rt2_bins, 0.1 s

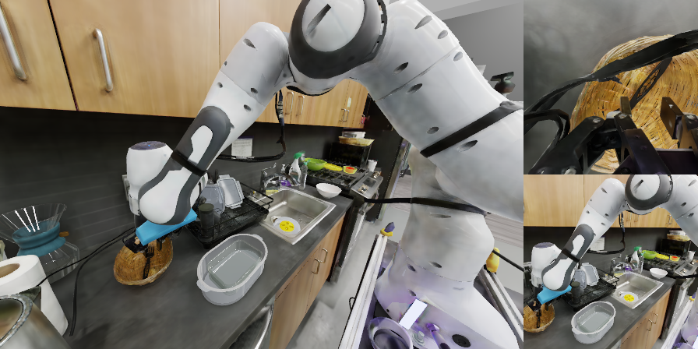R 618 333 234, 20 3 -98, -9 100 1, 35. Camera 108 444 640, 60 -74 -31, -76 -65 7

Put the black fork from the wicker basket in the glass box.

0 128 128 128 128 128 128 153
